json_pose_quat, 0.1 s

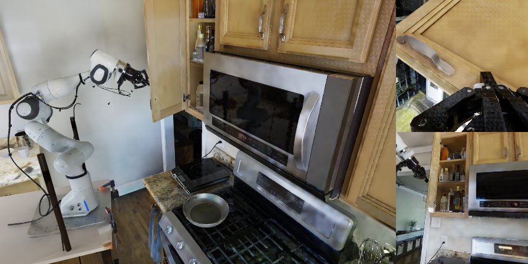R 457 90 722, 83 -14 -54, 55 27 79, 0. Camera 237 -1375 1078, 30 86 -41, 94 -33 0
{"arm": {"position": [0.457, 0.090, 0.722], "rotation": [0.419, 0.554, 0.679, 0.238], "gripper": 0.000}}

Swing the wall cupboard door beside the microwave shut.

{"arm": {"position": [0.489, 0.052, 0.716], "rotation": [0.419, 0.545, 0.680, 0.256]}}
